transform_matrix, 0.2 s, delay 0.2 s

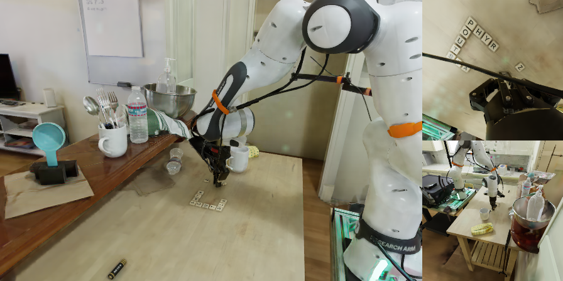R 502 -149 14, 2 0 -100, 71 -70 1, 17. Camera 209 639 517, 36 -86 -37, -92 -40 4
matrix: 0.699 0.714 0.016 0.502 0.715 -0.700 0.002 -0.149 0.013 0.011 -1.000 0.014; gripper: 0.017

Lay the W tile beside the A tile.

matrix: 0.700 0.714 0.005 0.498 0.714 -0.700 0.007 -0.148 0.009 -0.001 -1.000 0.017; gripper: 0.010
